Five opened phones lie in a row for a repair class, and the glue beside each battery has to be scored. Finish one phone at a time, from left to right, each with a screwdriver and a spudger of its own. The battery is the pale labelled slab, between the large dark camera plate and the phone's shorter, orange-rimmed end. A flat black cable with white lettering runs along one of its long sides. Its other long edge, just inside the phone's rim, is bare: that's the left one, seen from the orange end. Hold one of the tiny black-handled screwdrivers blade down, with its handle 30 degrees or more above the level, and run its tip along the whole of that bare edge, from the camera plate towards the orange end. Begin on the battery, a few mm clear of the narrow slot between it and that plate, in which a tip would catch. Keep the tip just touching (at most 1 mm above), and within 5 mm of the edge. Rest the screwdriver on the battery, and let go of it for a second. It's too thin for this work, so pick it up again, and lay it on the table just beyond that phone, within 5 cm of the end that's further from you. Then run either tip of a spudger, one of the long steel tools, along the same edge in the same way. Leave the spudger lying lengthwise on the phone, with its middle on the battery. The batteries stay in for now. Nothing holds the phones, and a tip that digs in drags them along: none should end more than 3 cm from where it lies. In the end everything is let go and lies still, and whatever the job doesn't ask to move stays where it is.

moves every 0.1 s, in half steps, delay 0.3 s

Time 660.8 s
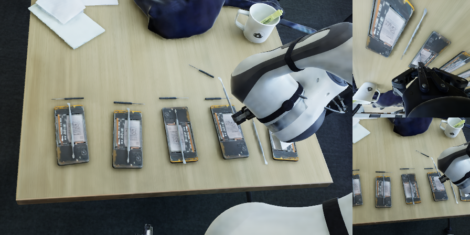C555 R580704393478594527421499439004e597552316

R500498507
R500498507
R501498509
R501498509
R502498511
R502498511501500502496
R503498512
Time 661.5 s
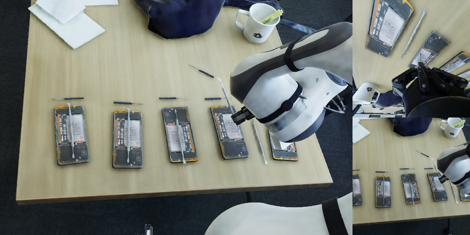C555 R580704393478594527421499439004e597552316

R502498513
R503498515
R503498515
R503498515
R501498516
R501498516
R501500516
R499500513
R497502509
R496504508
R496504508
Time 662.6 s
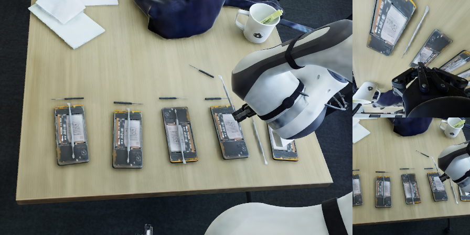C555 R580703395478594527421499439004e597552316

R497504507
R497506507
R498506504
R498506504
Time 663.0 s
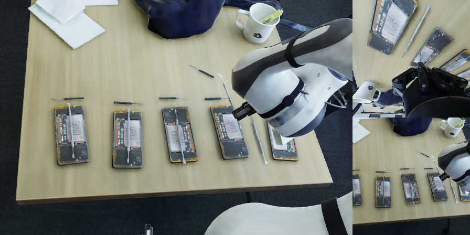C555 R580703396478594527421499439004e597552316

R497506502
R498506501
R498506501
R499506503
R499506503
R499506503
R499504503
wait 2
